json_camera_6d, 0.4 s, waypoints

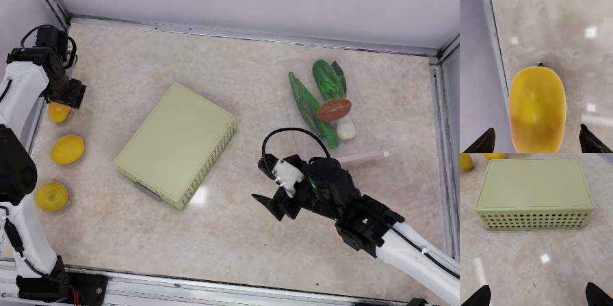R 82 61 777, -69 -21 70, 53 -80 28, 83. L -456 -152 956, -33 14 93, 92 27 29, 76. Camera 920, 1 -32 -95
{"right": {"position": [0.082, 0.061, 0.777], "rotation": [-0.497, -0.562, -0.661, 0.529, -0.800, 0.282], "gripper": 0.083}, "left": {"position": [-0.456, -0.152, 0.956], "rotation": [0.211, -0.952, 0.221, 0.920, 0.270, 0.285], "gripper": 0.076}}

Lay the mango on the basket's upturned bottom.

{"right": {"position": [0.082, 0.061, 0.777], "rotation": [-0.497, -0.564, -0.660, 0.531, -0.799, 0.283], "gripper": 0.082}, "left": {"position": [-0.463, -0.153, 0.983], "rotation": [0.229, -0.952, 0.203, 0.918, 0.280, 0.280], "gripper": 0.076}}
